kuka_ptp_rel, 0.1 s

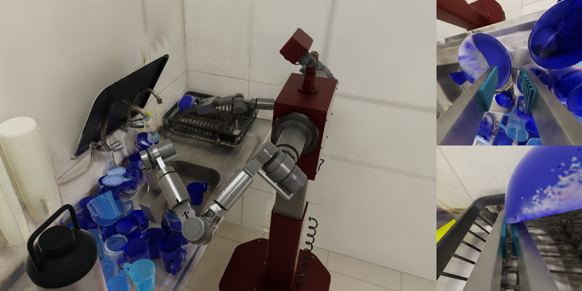R joints 130 -75 56 65 10 -26 -146, 662 -347 230, 92 20 -35, 15 -98 -16, 5. L joints -128 -41 119 -110 -77 111 146, 347 433 269, -8 -20 -98, 14 97 -21, 30. Camera -155 1224 1207, 31 -77 -56, -93 -37 0

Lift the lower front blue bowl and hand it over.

R: PTP_REL {A1 -0.17, A2 -0.34, A3 0.19, A4 -0.39, A5 -0.69, A6 -0.15, A7 0.05}
R: GRIP(0.0)
L: PTP_REL {A1 -0.18, A2 -0.20, A3 0.20, A4 0.55, A5 -0.03, A6 0.17, A7 0.27}
L: GRIP(29.9)
